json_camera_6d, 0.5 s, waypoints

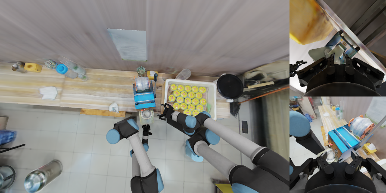R 132 120 817, -65 -19 74, 41 -90 13, 85. L 22 334 1152, 8 -99 10, -72 1 69, 30. Camera 1280, -1 -15 -99
{"right": {"position": [0.132, 0.120, 0.817], "rotation": [-0.643, -0.386, -0.661, 0.408, -0.904, 0.131], "gripper": 0.085}, "left": {"position": [0.022, 0.334, 1.152], "rotation": [0.690, 0.123, 0.713, -0.720, 0.014, 0.694], "gripper": 0.030}}

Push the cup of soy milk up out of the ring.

{"right": {"position": [0.125, 0.155, 0.841], "rotation": [-0.623, -0.454, -0.637, 0.496, -0.859, 0.127], "gripper": 0.085}, "left": {"position": [0.014, 0.309, 1.172], "rotation": [0.488, 0.139, 0.861, -0.862, -0.080, 0.501], "gripper": 0.030}}
